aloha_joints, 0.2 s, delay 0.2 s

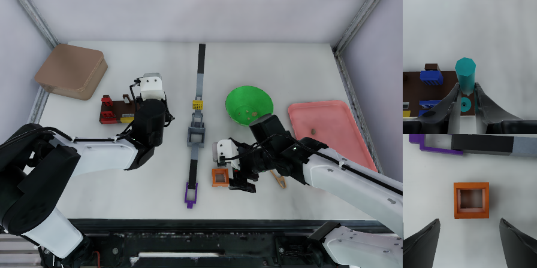R joints 33 78 40 -24 -37 -48, 196 -88 72, 0 71 -71, 100 2 1, 67. L joints -35 104 43 44 -35 -12, 425 125 104, 97 3 -23, 4 -100 4, 15. Camera 1 4 715, 44 -2 -90, 0 -100 2
[-0.611, 1.819, 0.754, 0.766, -0.618, -0.205, 0.17, 0.569, 1.354, 0.703, -0.425, -0.641, -0.843, 0.75]

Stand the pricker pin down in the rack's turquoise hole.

[-0.614, 1.844, 0.731, 0.762, -0.636, -0.203, 0.00, 0.568, 1.363, 0.714, -0.432, -0.644, -0.840, 0.76]
